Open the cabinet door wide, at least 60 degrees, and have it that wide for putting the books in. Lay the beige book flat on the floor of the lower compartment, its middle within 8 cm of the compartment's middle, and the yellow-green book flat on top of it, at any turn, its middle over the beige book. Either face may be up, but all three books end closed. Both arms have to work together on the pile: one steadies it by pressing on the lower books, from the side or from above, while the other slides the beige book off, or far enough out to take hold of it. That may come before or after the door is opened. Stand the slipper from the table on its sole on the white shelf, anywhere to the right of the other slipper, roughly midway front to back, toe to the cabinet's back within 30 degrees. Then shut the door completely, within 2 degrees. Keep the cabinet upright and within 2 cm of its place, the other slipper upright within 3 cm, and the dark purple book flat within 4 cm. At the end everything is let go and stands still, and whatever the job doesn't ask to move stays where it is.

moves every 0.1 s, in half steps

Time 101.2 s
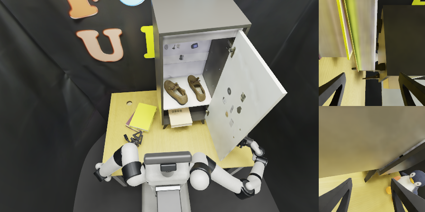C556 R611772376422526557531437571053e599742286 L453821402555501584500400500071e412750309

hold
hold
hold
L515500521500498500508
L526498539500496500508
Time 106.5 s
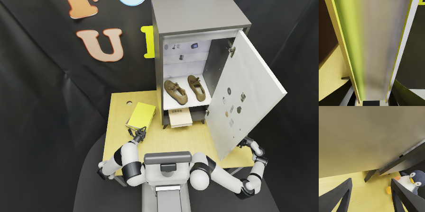C556 R611772376422526557531437571053e599742286 L462816412553502585500400502035e415752311

L502496502
hold
hold
L481494477500502500490
L462490454
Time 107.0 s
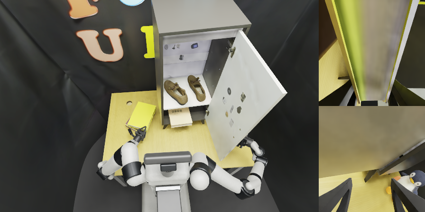C556 R611772376422526557531437571053e599742286 L461813411554499584499400500035e413751311

L447494437500504502490
L455514446494502504490
L458524454494518502490
L460520460498534500490e495494512
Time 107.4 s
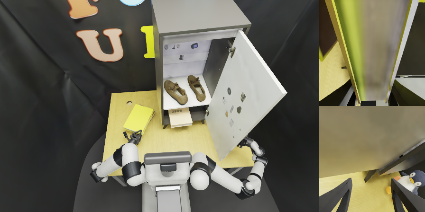C556 R611772376422526557531437571053e599742286 L454814402562499578499400500035e408746308

L454518464500542504490e501496526
L451516473498536504490
L464508460498538500490
L471502448498538498490
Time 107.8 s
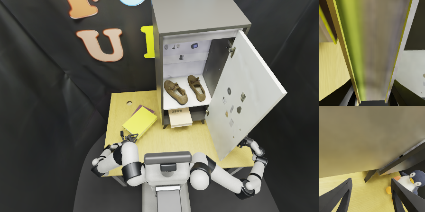C556 R611772376422526557531437571053e599742286 L447815393583500556500400499035e408744314

L473502437498532500490
L474506431496528502490
L479506437496522502490
L486512431494520504490
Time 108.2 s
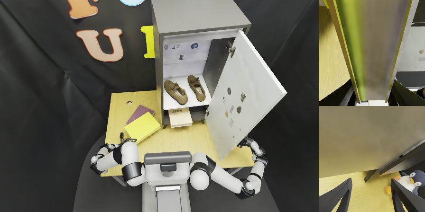C556 R611772376422526557531437571053e599742286 L446814383592499539499400498035e407742316

L496512424494522502490
L504508418496526502490e485494473
L503506450498514500490e491500478
L517504451496512498490
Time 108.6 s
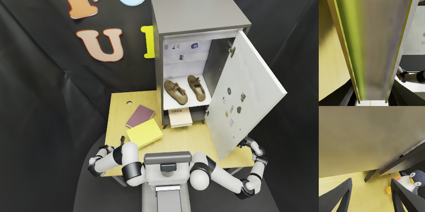C556 R611772376422526557531437571053e599742286 L447815371597500523501400499035e405740313

L525508435494518500490
L538508422494524500490
L521512441494514500490
L530500458496512500490
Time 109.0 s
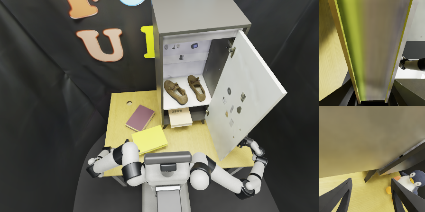C556 R611772376422526557531437571053e599742286 L454815360600501510501400500035e404739312

L544488462498516500490
L562484455496520500490
L544492466496514500490e497502488
L551474479496512502490e495496490
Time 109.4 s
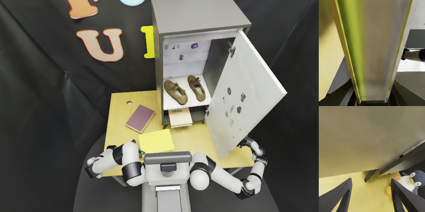C556 R611772376422526557531437571053e599742286 L464811355600501497501400499035e403737311

L573454484496514502490
L595430487494514498490
L596420497494510496490
L584422510
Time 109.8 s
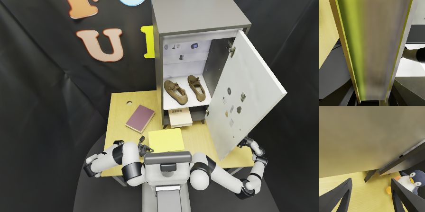C556 R611772376422526557531437571053e599742286 L482797355599501488500400499035e402734312

L579422516496498500490
L581424520496492500490e500504498
L585422522494488498490e504512496
L589432529494480498490
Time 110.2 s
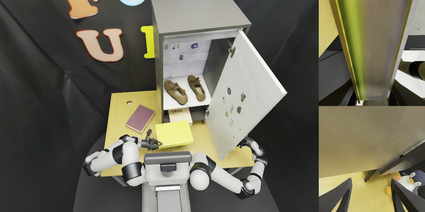C556 R611772376422526557531437571053e599742286 L498781362600502495502400498035e402734313

L596440531494474496490
L587452529494472496490
L575464524494474496490
L565478519492474498490
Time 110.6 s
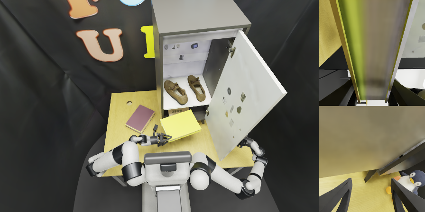C556 R611772376422526557531437571053e599742286 L513772370599502515503400498035e405738312

L567490518492470498490
L573490520494466496490
L552492509496478494490
L548496509496478496490e539554476
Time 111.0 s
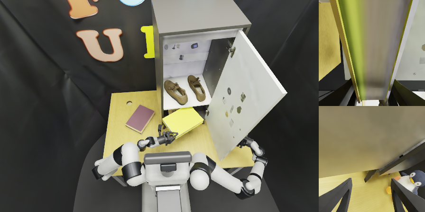C556 R611772376422526557531437571053e599742286 L523771376594502535502400500035e411748310

L553502521496468498490
L563504527494460496490
L563500523496462494490
L559510523496462496490
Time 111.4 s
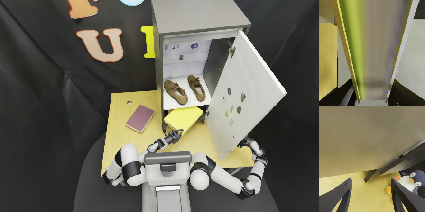C556 R611772376422526557531437571053e599742286 L532770382583501556501400500035e422758306

L553526525496462500490
L553532515496462500490
L556528507496462498490
Re500500502 L542516496496480498490e563522489
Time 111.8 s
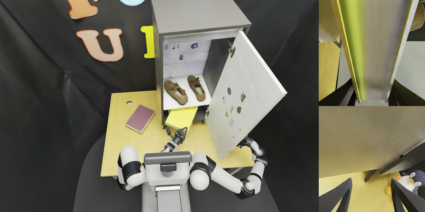C556 R611772376422526557531437571053e599742286 L539775389563500578501400500035e440769301

Re500500502 L527508487e515502511
Re500500502 L513506489e489492523
L524518493500486504490
Re500500502 L526522491500486504490e536508502
